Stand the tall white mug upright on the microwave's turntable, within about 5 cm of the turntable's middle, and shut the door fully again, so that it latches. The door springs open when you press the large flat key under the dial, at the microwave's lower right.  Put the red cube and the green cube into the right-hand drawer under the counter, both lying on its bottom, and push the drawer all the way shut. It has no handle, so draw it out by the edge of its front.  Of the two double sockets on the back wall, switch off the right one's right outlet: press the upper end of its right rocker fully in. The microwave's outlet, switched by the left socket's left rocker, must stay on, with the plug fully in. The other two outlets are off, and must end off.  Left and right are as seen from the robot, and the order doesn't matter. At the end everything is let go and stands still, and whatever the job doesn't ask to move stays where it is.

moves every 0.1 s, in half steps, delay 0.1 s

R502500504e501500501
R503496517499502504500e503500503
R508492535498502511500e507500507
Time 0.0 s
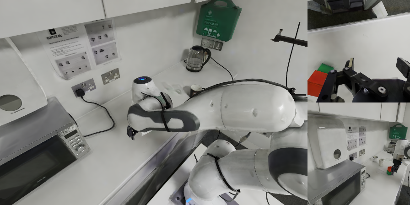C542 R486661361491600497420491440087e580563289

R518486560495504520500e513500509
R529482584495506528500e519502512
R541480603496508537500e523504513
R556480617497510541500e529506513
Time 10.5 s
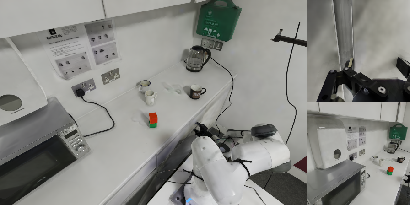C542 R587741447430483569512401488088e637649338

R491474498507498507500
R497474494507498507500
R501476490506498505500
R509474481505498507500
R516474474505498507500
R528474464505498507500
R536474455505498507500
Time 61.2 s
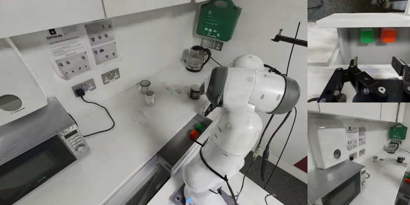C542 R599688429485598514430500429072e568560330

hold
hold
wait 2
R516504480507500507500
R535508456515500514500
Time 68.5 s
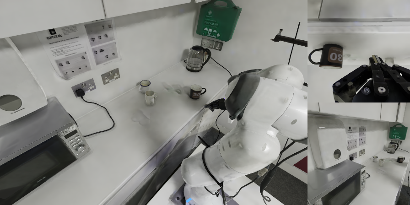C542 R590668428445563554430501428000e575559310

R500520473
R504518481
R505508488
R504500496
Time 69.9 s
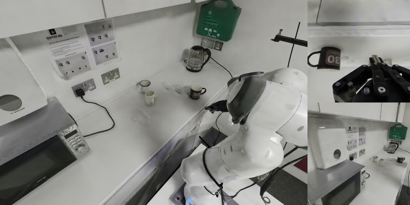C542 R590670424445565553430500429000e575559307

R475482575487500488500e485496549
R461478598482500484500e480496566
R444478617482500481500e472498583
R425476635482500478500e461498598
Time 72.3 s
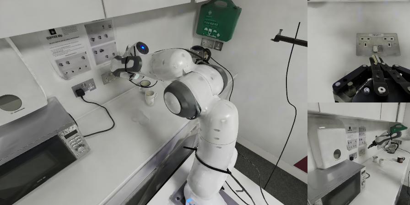C542 R441621469445563554430501429000e536566339

R472542512
R485544513
R486546512
R488548510496500496500
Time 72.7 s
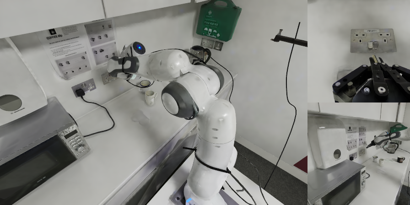C542 R437620469444562555430500429000e534567340

R488548510496500496500
R488544510
R489530509
R493512505
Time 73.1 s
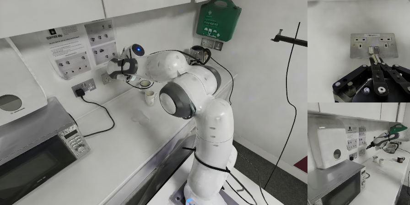C542 R436625470445564554430500429000e533569341

hold
R500492497
R503492494
R503496494
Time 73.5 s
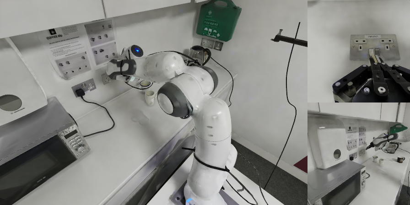C542 R435627471445564554430500429000e531570343

R504498493
R504498493
R504498493
R504498493
R505500494
R505500494
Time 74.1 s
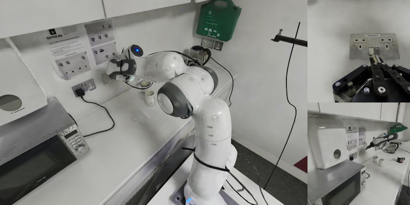C542 R435626471445564554430500429000e531570343

R505502494
R505504494
R503504494
R501502496
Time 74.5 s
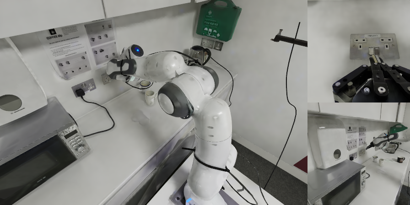C542 R436626471445564554430500429000e532569342

hold
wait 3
R489516512
R477532522
R467546530
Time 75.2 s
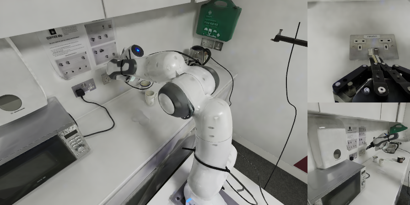C542 R436626470445564553430499429000e532569342

R460552537
R458544543
R456532544
R458522546507498501500
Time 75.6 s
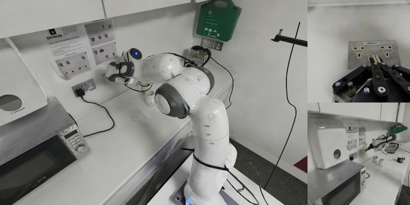C542 R434633471446566552429498429000e529571344

R462514541507498501500
R463508540506498503500
R465506538
R470504535
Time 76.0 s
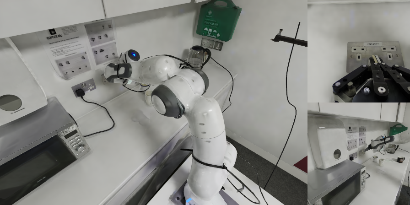C542 R431635474446566552430499429000e526575347

R470504535
R470504535
R473504532
R477506528
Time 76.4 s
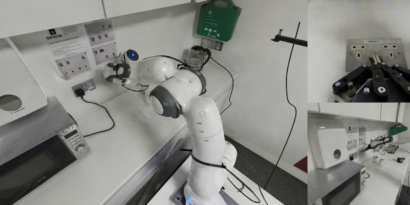C542 R428635476446565553430499429000e525576349

R481508523
R484508520
R487506520
R487506520
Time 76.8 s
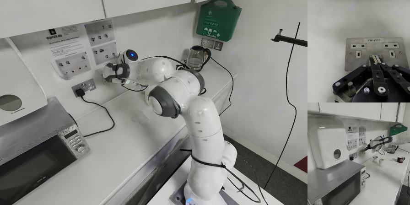C542 R427635477445565553430500429000e524577350

R488506519
R491506513
R493502507
R493498505
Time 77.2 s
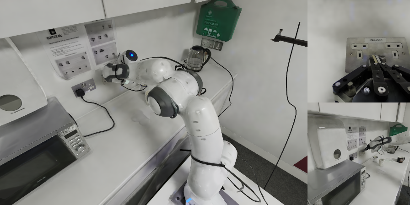C542 R427636479445565553430500429000e523579351

R493498505
R493498505
R493498505
R493498505
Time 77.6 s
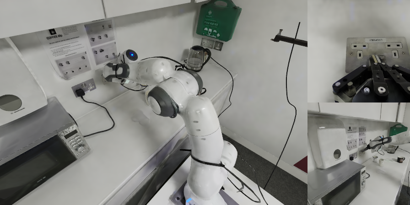C542 R427636479445565553430499429000e523579351

R493498505
R493498505
R493498505
R493498505
R493498505
R509498487
R527498471
R545488449501498499500
R564480428500496497500
R568474421500494497500
R577466408498492496500
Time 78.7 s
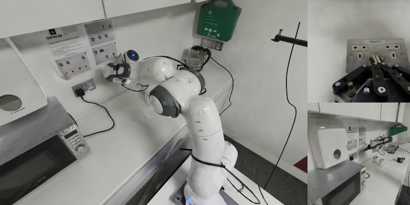C542 R429635477445565552430499428000e525576349

R584462400500492494500
R582468399498492493500
R585470393497490492500
R584472392495490493500
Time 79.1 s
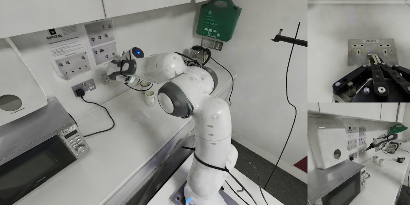C542 R436629469444565551432499427000e533569342

R582476396495488493500
R569484414495490493500
R563490422495492493500
R557494430497494494500
